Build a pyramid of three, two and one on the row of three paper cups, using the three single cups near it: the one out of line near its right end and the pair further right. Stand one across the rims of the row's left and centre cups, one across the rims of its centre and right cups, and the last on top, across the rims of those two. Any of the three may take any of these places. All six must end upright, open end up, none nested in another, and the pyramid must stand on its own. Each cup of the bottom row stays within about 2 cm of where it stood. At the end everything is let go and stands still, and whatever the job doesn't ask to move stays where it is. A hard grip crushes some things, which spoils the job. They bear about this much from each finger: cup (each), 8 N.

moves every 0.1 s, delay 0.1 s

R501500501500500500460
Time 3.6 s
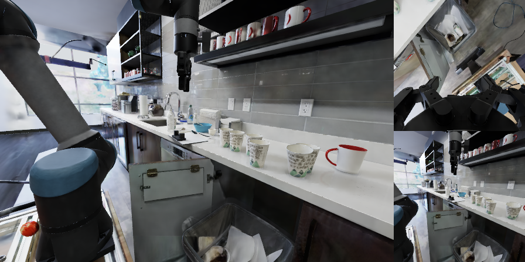C513 R489499380498600499495499400085

R502500501500500500460
R509500504500500500460
R516500507501499500490
R530501514501499500460
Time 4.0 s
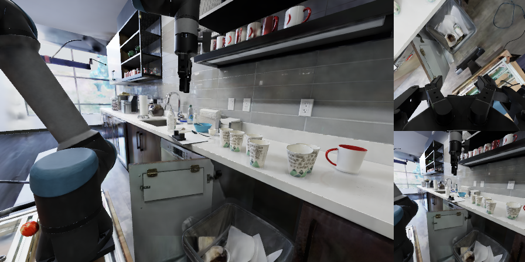C513 R490498380498600499495499400056

R541501519502498500472
R558501527503497500483
R571501533503496499483
R586501540504496499495
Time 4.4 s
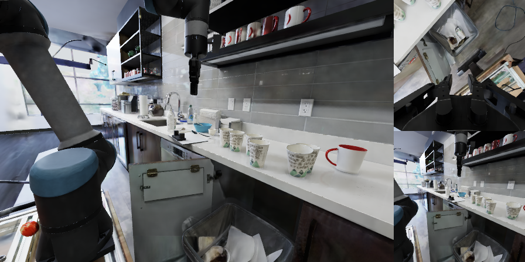C513 R501498385498600500496500400028

R597502545504495499500
R605502549505495499500
R610503552505495500500
R609503552505495500500
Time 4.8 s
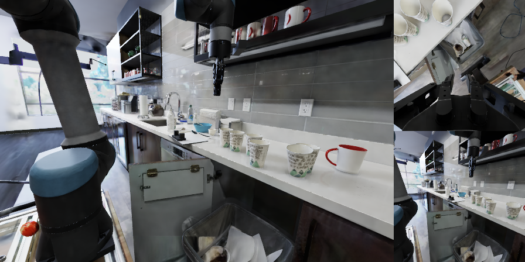C513 R524498395499600504500504400028

R607504551505495500500
R599504547504495500500
R591504543504495500500
R576504536503496500500
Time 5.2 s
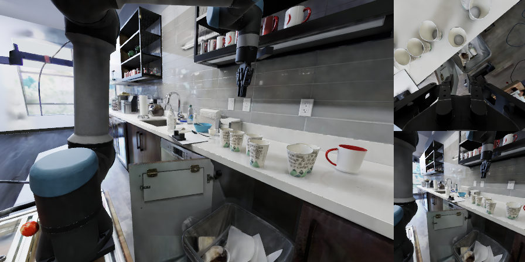C513 R550498407499600508504508400028

R563504530503497500500
R545503523502498500500
R532503517
R519503511
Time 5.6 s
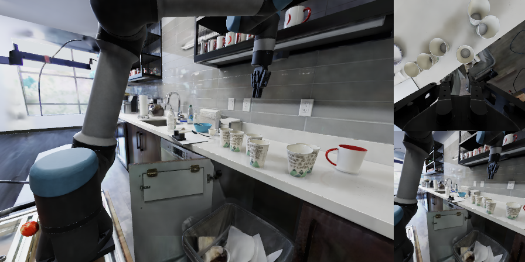C513 R564499414500600510506510401028

R510502507
R505502504
R501502503
R500502502
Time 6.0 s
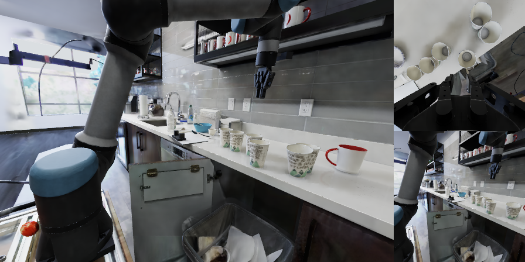C513 R567499415500599510506510401028

R499502502
R499502501
R499502501
hold
hold
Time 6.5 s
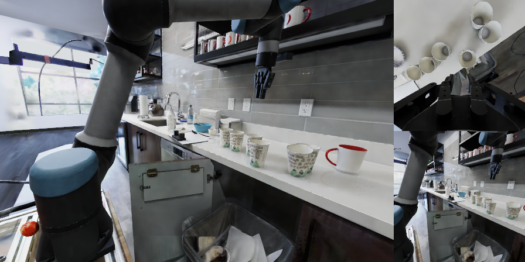C513 R567499415499599510506510401028

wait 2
R500504498
R500508497500502500500
R500525492501506500500
R499541486502511500500
R499565478503518499500
R499584472504524499500
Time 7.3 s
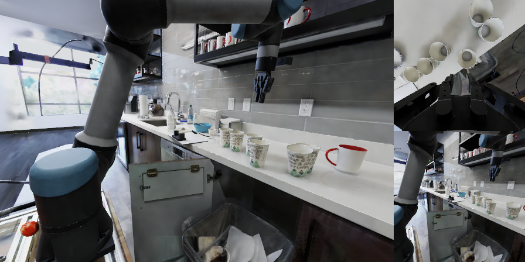C513 R567505414499599511503511401028

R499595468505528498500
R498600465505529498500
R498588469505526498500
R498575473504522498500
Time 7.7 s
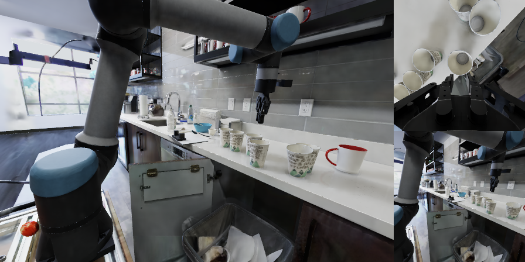C513 R567530407502599514479515403028

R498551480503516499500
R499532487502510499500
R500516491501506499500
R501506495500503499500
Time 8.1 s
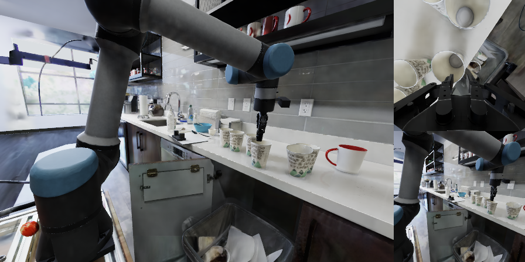C513 R566543403505599516468517407028

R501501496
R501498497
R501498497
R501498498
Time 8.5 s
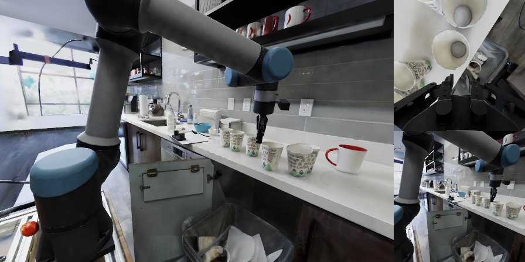C513 R566544402505599516467517407028

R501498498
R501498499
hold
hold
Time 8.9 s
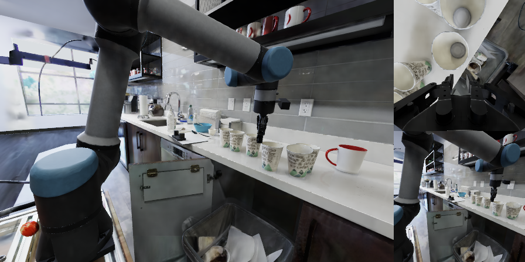C513 R566543402506599516467517407028

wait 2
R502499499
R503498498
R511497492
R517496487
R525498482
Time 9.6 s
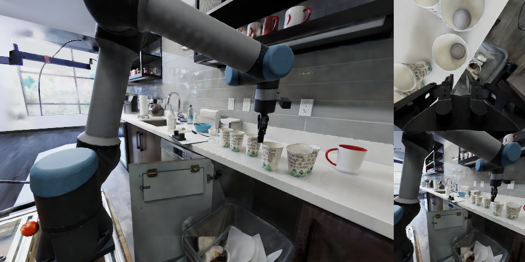C513 R567543401506599516467517407028

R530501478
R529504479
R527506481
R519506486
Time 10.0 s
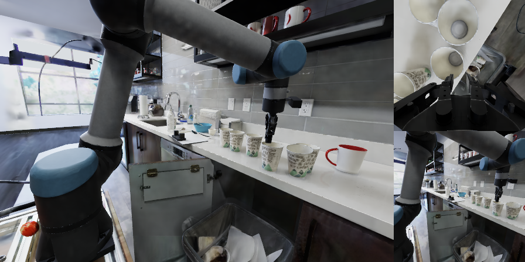C513 R574542396506599516467517407028

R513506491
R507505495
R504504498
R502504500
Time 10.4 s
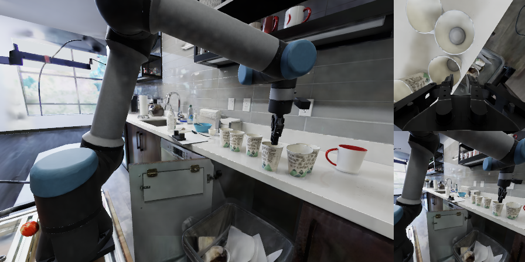C513 R577543393506599516467517407028

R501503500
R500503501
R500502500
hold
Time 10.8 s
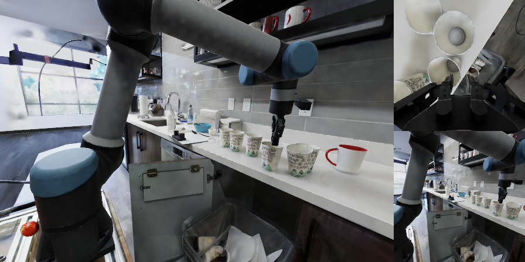C513 R578543393506599516467517407028

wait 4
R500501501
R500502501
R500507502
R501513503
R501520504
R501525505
